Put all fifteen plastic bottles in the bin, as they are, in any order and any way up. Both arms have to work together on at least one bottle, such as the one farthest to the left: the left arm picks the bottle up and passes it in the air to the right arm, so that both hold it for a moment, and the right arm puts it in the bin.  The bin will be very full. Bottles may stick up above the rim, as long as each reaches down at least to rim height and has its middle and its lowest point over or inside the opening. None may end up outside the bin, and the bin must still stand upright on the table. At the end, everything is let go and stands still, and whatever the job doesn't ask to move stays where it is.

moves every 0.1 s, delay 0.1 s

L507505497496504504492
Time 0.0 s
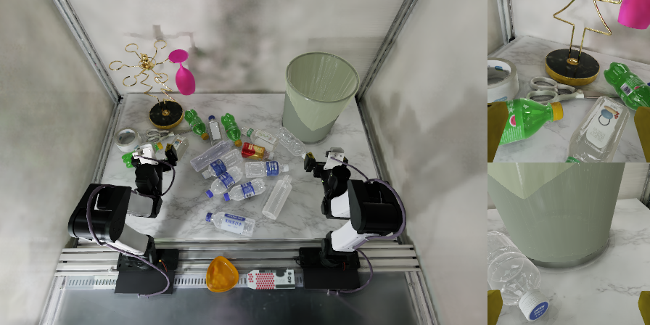C560 R577714384501524597600505498093 L420706386485514598598487517093

L515511495492508508492
L526514491489513513500
L535513487489517516500
L540512484488520518500
L540513483488521519500
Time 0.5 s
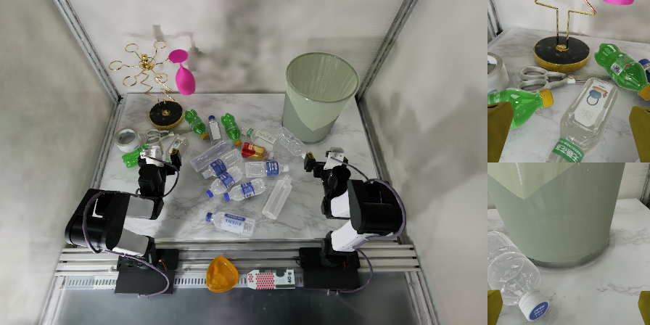C560 R577714384501524597600505498093 L427709384494522597600497507086

L540513482488522519500
L540514481487522520500
L539512481487522519500
L539508482488522519500
L538503484489522518500
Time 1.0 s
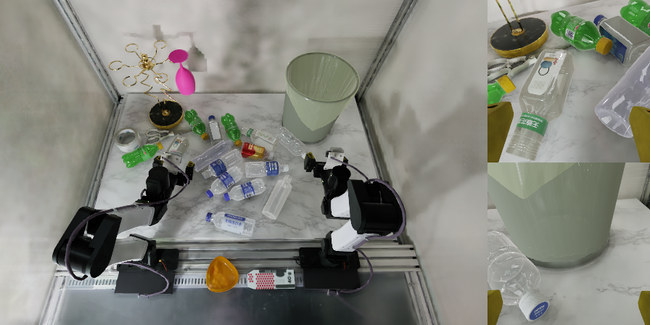C560 R577714384501524597600505498093 L442713376513537592596517480086

L537501483489523518500
L535501481489522518500
L533500480489522517500
L532499478489522517500
L531498478489522517500
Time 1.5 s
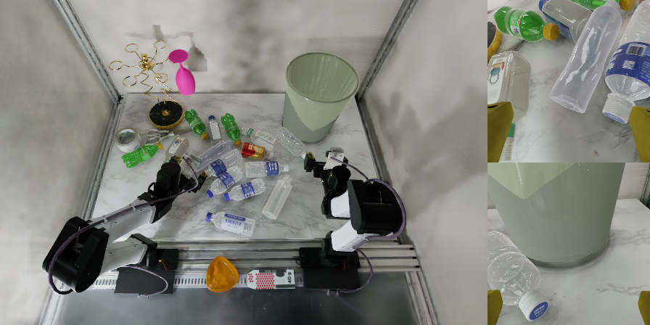C560 R577714384501524597600505498093 L456715370528552581582530452086

L530496477489521516500
L528495476489521516500
L526496473489521516500
L525499471488521516500
L523502469487520517500
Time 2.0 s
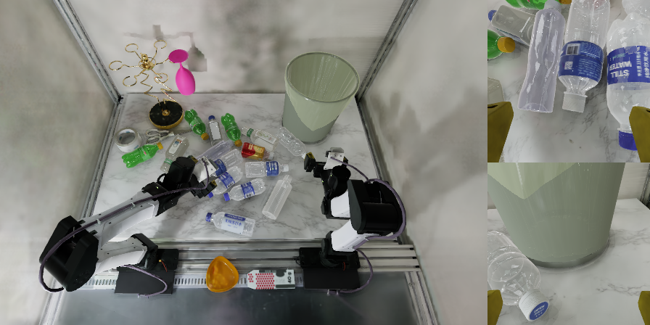C560 R577714384501524597600505498093 L468712362536566566562536430086

L522504468487520518500
L520503466487520518500
L518502465487520518500
L516502464486519518500
L516502463486519518500
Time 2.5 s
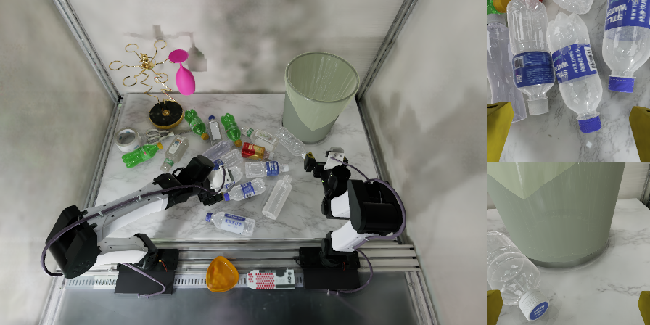C560 R577714384501524597600505498093 L479711351535581547535535413086

L515503462485519518500
L514502461485519519500
L512503460485518519500
L511503458485518520500
L508504457485518520500
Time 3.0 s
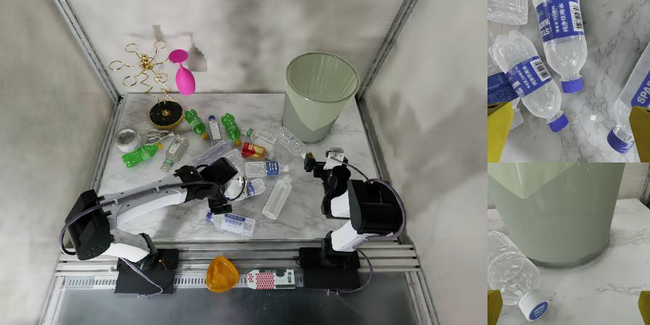C560 R577714384501524597600505498093 L488711340527592527508526404086

L505504460486517520500
L500503467488513517500
L497503472489511515500
L496502475490510514500
L497502477491509512500
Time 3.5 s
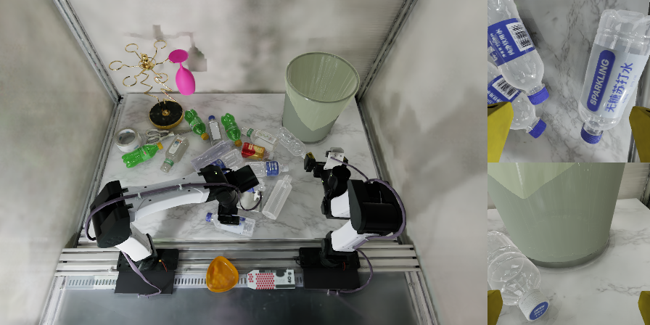C560 R577714384501524597600505498093 L495712329515598514489515402086

L497501478492509511500
L495500481493507510500
L496500483493507509500
L496500484493506509500
L497500484493506508500
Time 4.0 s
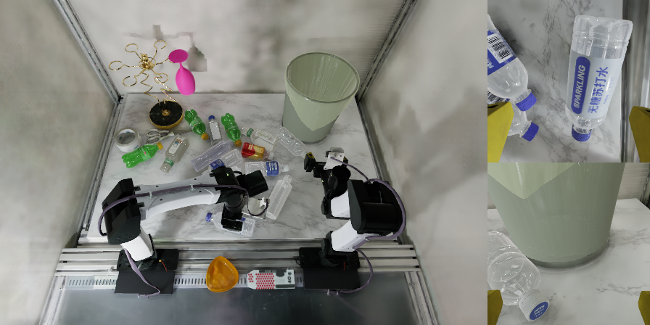C560 R577714384501524597600505498093 L497713324508599508481509402086

L496500485494506508500
L494500487495505507500
L493499490495504506500
L492499491496503506500
L492499492496503506500
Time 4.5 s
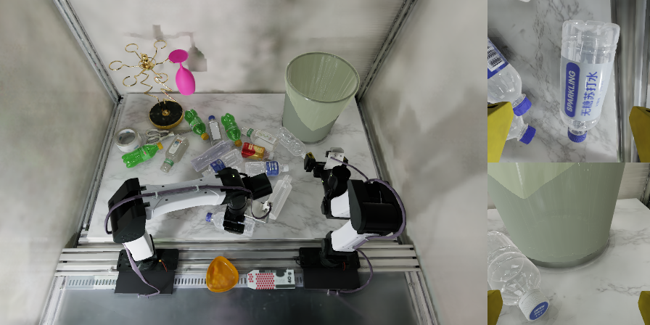C560 R577714384501524597600505498093 L498713322506600506477507403086

L493500492496503505500
L493500493496503505500
L494500495497502504500
L496500497498501502500
L497500498
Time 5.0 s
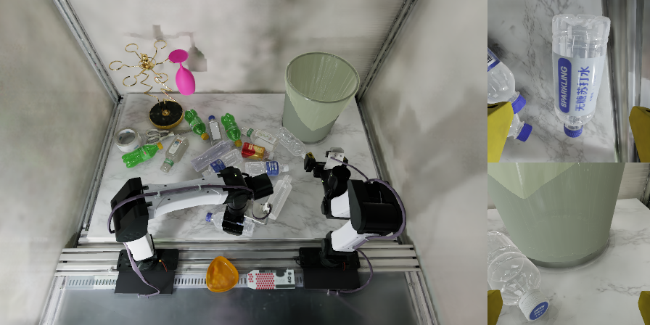C560 R577714384501524597600505498093 L497713321502600502475503403086

hold
hold
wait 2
L501515499
L501530498501501500500
L503540498
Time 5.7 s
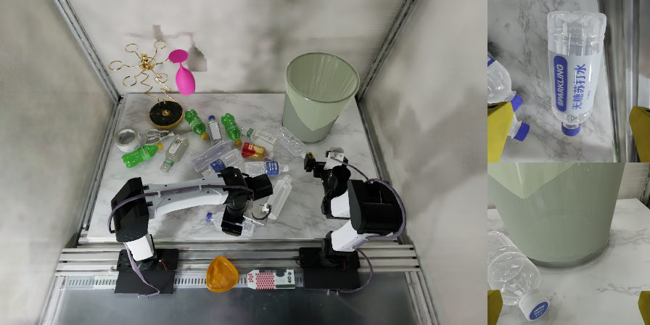C560 R577714384501524597600505498093 L495715320500600501474501403086

L508536500
L513532504502501496500
L514528505502501495500
L513526504502501495500
L511523503502500496500
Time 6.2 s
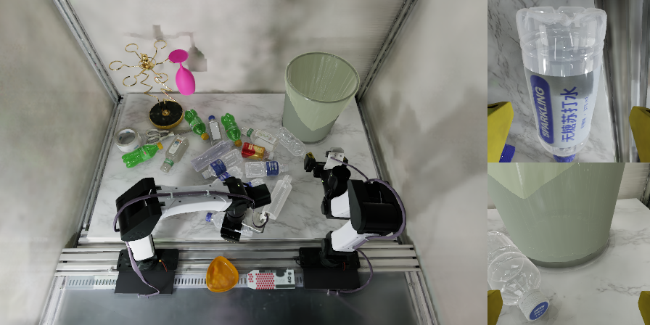C560 R577714384501524597600505498093 L494726318497600500473499404086

L511520503502500496500
L510517503502500496500
L508516503502500497500
L507516502502500497500
L507516502502500497500
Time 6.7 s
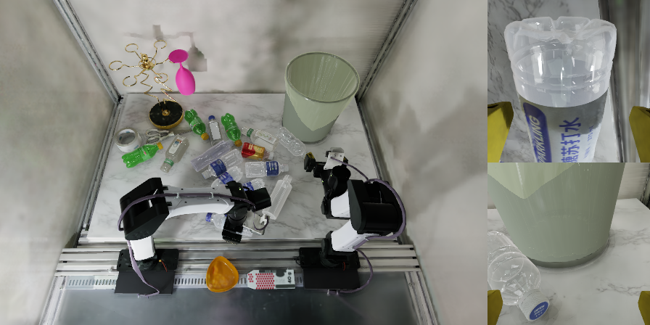C560 R577714384501524597600505498093 L496731318499600501472500404086

L506516502
L506512503
L506509503
L506507503
L505507503
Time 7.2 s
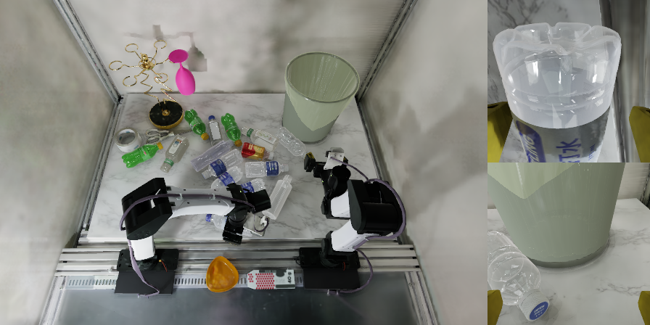C560 R577714384501524597600505498093 L496734318500600501472501404086

L505507502
L503506502
L502504502
L502501502
L501500502
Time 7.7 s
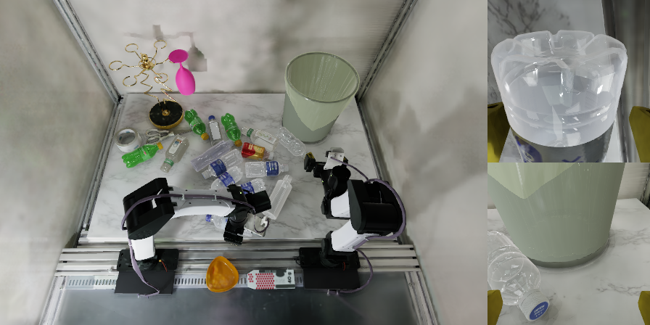C560 R577714384501524597600505498093 L497736318501600502472502404086

hold
hold
hold
hold
R498500499499501500469 L499500500500500501463
R495501499497502500469 L499500500500500501463
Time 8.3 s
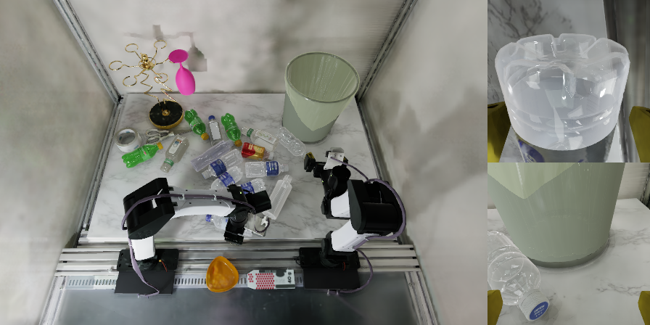C560 R577714384500524597600505498080 L498736318502600502472502404068

R487494499498501500483 L499500500500500501481
R483484500 L499500500500500501490
R480474501503501500500 L499500500500500501490
R480470502504501500500 L499500500500500501490
R479469502505501500500 L493488497498500503490
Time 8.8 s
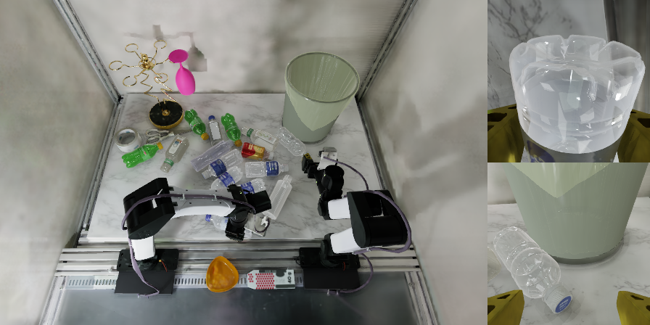C560 R568711382496526597600504503063 L498736318502600502472502404059

R479467502505501500500 L488477494497500505490
R481468501505501500500 L491463493495500502490
R483469502505502501500 L497452493494499497490
R488474502505503501500 L500451494494499494490
R485472501505502501500 L506456492491498486490
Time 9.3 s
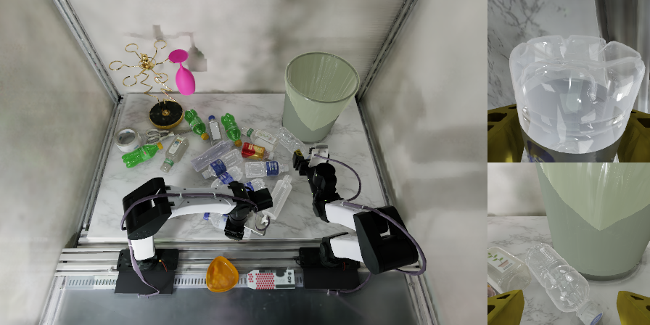C560 R559703381493521597600502507063 L497730318498600500472499404059

R482467500506501501500 L509465492488496481490
R478460499507500502500 L508473492484495479490
R477457498508500502500 L509479491482495477490
R478460497507501502500 L512482491481495476490
R478462496506501502500 L516482492480495473490
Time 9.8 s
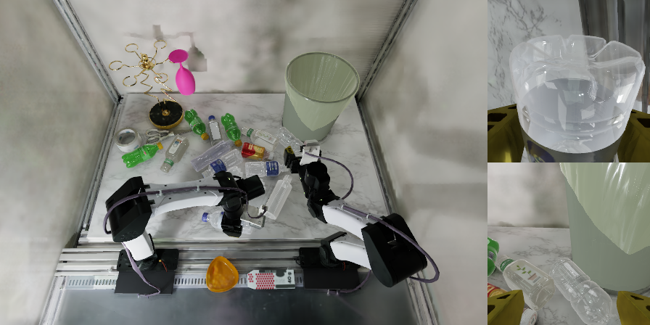C560 R549694380489516598599501511063 L497722316513598486479489403059

R479462496506501502500 L519479494480495472490
R479461495506501502500 L521477496480495471490
R480461495506500502500 L524474498481495471490
R479460494506500502500 L526472499481494471490
R480460494506500501500 L527470501480494471490
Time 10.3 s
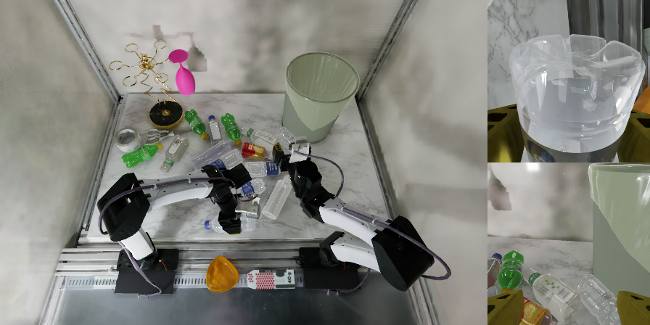C560 R537684377483511598599501516063 L499722316536587466487469406058

R479459493506500501500 L527470502480493472490
R480460493506500501500 L527470504479492473490
R480460492506501501500 L527472505478492474490
R480461492506501500500 L527473508476492475490
R480462492505501500500 L527473510476492476490
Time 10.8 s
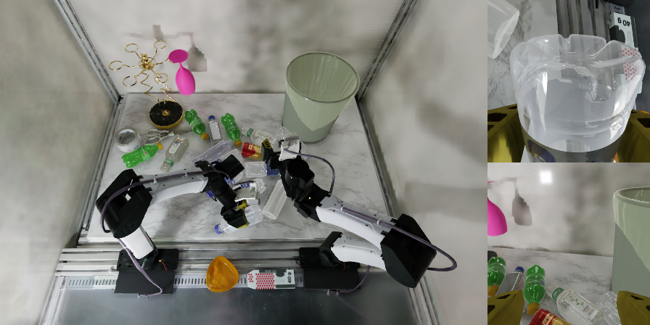C560 R525672373478505597598502522063 L507716319561564454489449414058

R480465493504501499500 L527470512476493476490
R479468493503501498500 L526467514476493476490
R479471494503500498500 L525464516476494478490
R480472494503500498500 L523463517476494479490
R485476495503501498500 L520462519477495481490
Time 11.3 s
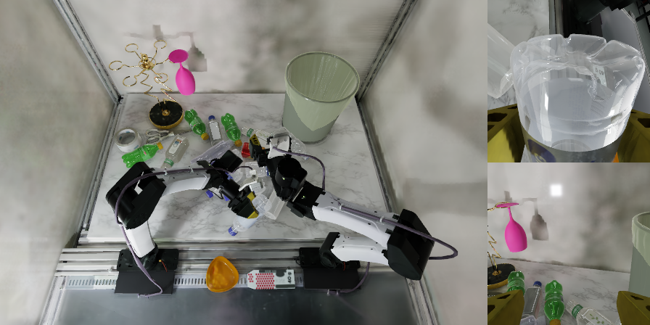C560 R516662370475500597597502525063 L515713324576541449490431429058

R487479496 L517462520477496483490
R494485498 L514464523478497487490
R498489500 L511466524478498490490
R501492501 L508470526478498495490
R500492501 L508472530479498499490
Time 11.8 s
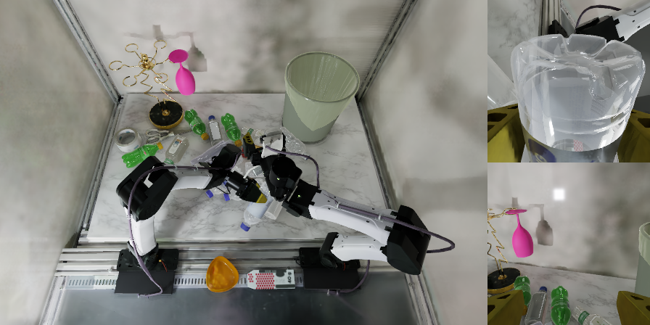C560 R512658369475499597597500525063 L522707333585518450492411455058

R500491501 L507473534481497503490
R499491501 L506473537482497505490
R499492500 L502474538483495508490
R499496500 L499479537482494513490
L497480536483492515490
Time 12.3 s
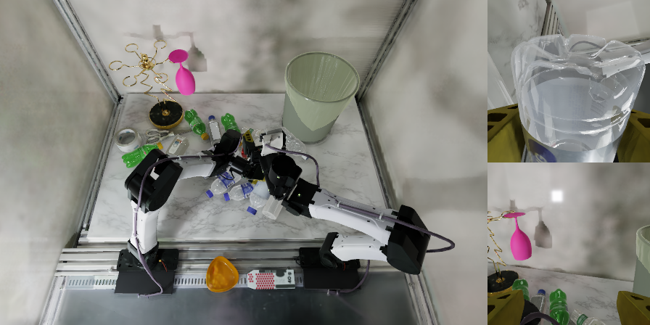C560 R512655369476498597597500524063 L526700348588516455505403474058

L496480537485490516490
L492482537486487516490
L490483538486485516490
L486485538485483515490
L485484538485483514490
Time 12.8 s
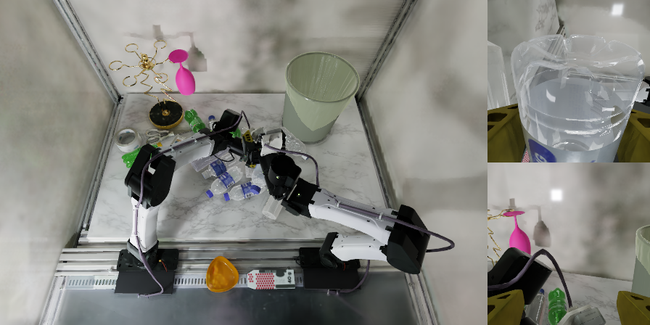C560 R512656369476499597597499524063 L525693364590527467526404491058

L482484538485482512490
L481483537485482511490
L479483538483482510490
L480482538482483508490
L480481539481483507490
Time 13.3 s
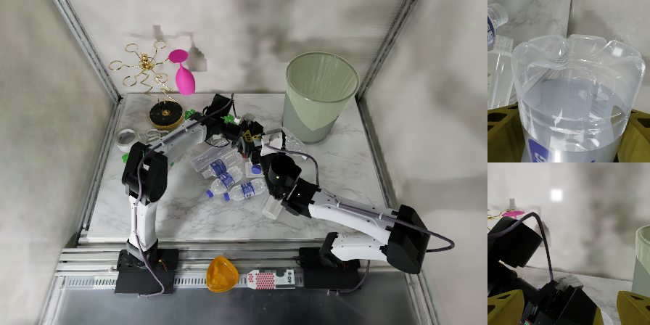C560 R512656369476499597597499524063 L519688379591537482540410516058

L480481538479484506490
L481478535478485505490
L483478530478487503490
L486481519481491502490
L489482512483493501490
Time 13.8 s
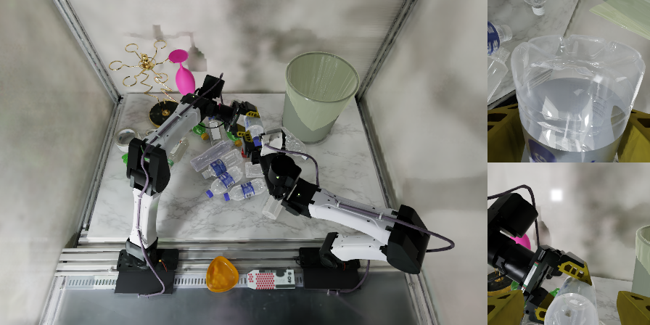C560 R512656369476499597597499524063 L514682392591540491540418541058

L490482507485495501490
L491481506488496500490
L491481505490496499490
L491484503492497499490
L493485502493498498490
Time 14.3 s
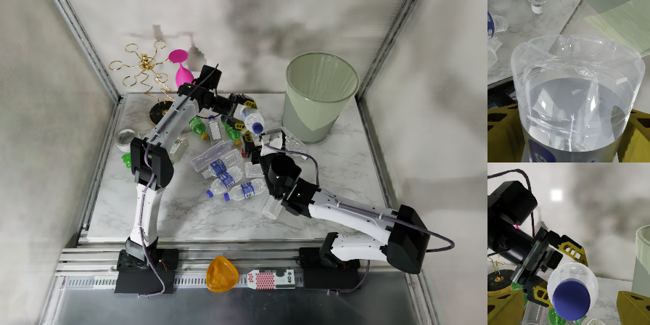C560 R512656369476499597597499524063 L511677396590542491539427555058

L494484503495499498490
L494484503496499498490
L494483503496499497490
L494485501497499497490
L495488500498500497490
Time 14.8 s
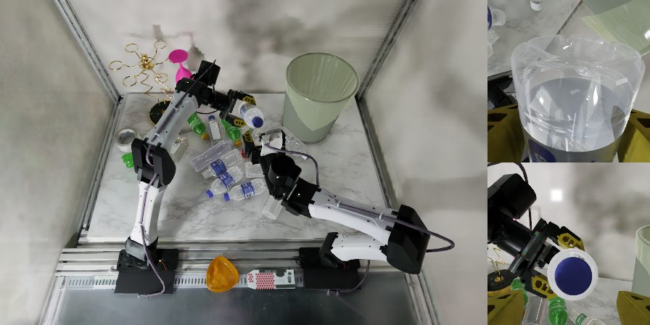C560 R512656369476499597597499524063 L510675397590542491539430560058

L496490500499500497490
L497489500500501497490
L497489501500501496490
L497489501501501496490
L497491500500501496490
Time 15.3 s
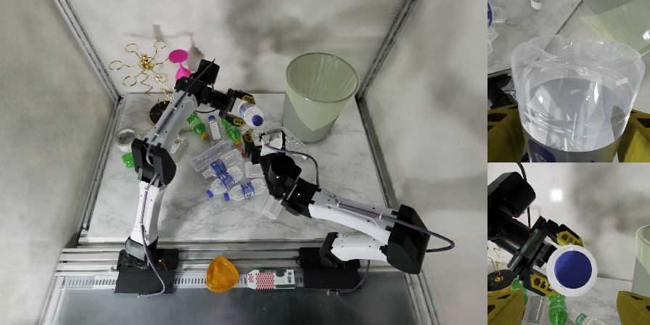C560 R512656369476499597597499524063 L510674398590542491538431562058

L499492499500501497490
L501493498
L502494498
L501495499
L501497500
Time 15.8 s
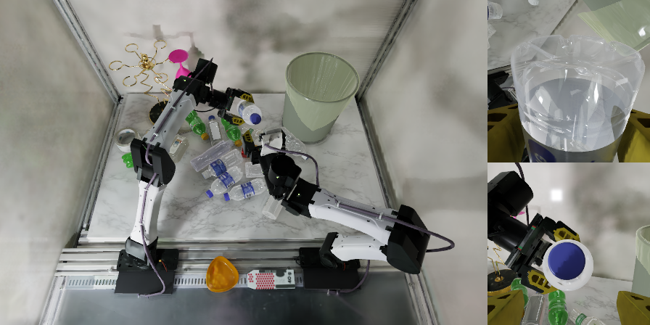C560 R512656369476499597597499524063 L509672398591540491537431562058

hold
hold
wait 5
R498498508
R495496514
R494495518
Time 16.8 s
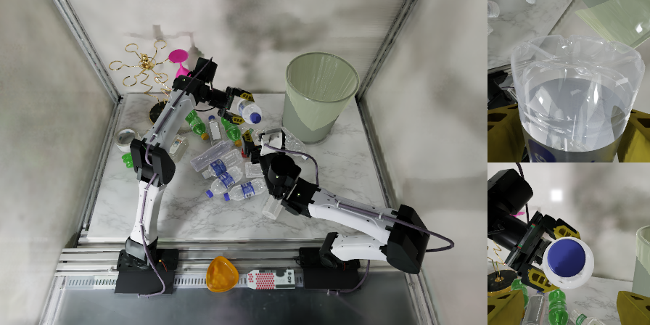C560 R511655370476498597597499524063 L509671398591539491536430561058

R495497518500499500500
R496497515
R495498512
R495498510
R495499510
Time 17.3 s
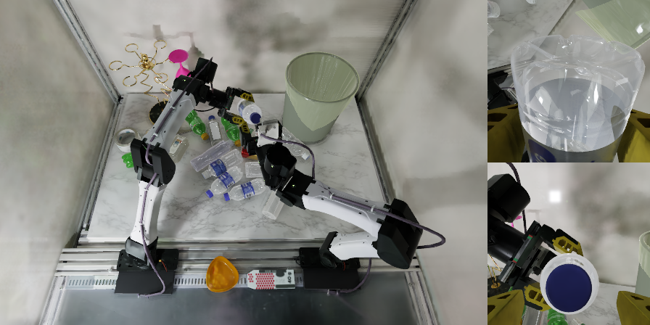C560 R510653375477498597597499523063 L509672398591540491537430562058

R496499510
R496500510
R497501507
R498502505
R500502503
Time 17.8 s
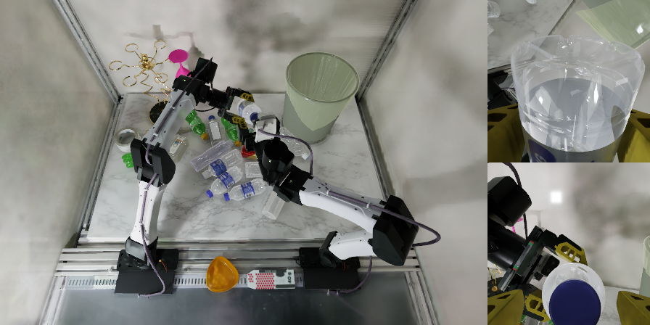C560 R508652378476498597597499524063 L509672398591540491537430562058

R500502503
R500502503
R500502503
R500502503
R499502502
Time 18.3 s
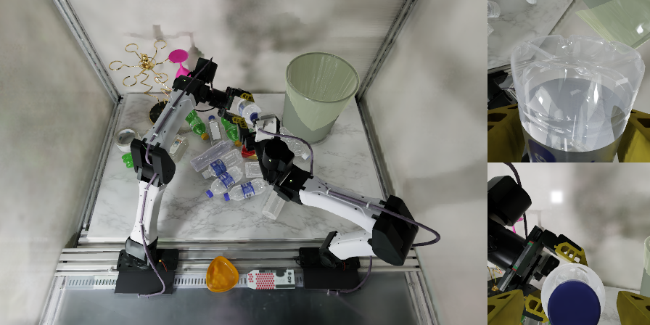C560 R508653379476498597597499524063 L509672398591540491537430562058

hold
hold
hold
R501499500500500501461
R501499500500500500461
